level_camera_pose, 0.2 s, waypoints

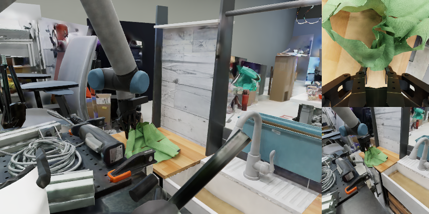R -126 372 879, 10 99 -10, -59 -2 -81, 27. Camera 505, 0 28 96, 100 0 0
R468593470510599490441498419027

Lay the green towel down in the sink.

R469592470511599491441499419000
